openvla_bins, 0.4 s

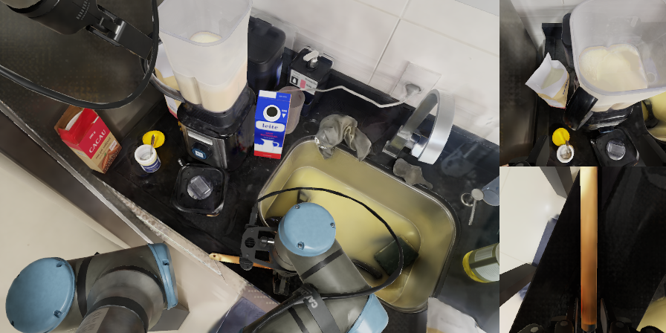R 66 224 722, -7 44 90, 16 -88 44, 25. L -183 -191 496, 27 3 96, 83 49 -25, 88. Camera 939, 0 -45 -89

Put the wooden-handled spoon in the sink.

128 129 130 127 130 127 76 128 128 128 128 128 128 255
